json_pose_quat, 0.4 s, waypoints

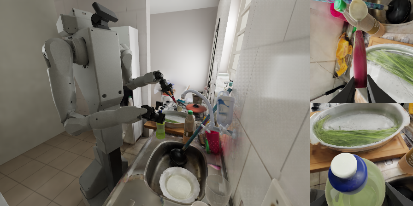R 403 191 193, -13 81 -57, 99 15 -1, 58. L 366 390 305, 70 -5 -71, -64 -48 -60, 15. Base. Head 24 58. Camera 882 -435 601, -61 72 -34, 76 65 0
{"right": {"position": [0.403, 0.191, 0.193], "rotation": [0.356, -0.581, -0.668, -0.299], "gripper": 0.058}, "left": {"position": [0.366, 0.390, 0.305], "rotation": [0.173, -0.790, 0.481, -0.338], "gripper": 0.015}, "base": [0.000, 0.000, 0.000], "head": [0.418, 1.019]}

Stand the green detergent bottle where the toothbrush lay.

{"right": {"position": [0.381, 0.220, 0.187], "rotation": [0.370, -0.550, -0.690, -0.291], "gripper": 0.040}, "left": {"rotation": [0.168, -0.788, 0.486, -0.339], "gripper": 0.000}, "base": [0.000, 0.000, -0.001], "head": [0.417, 1.021]}
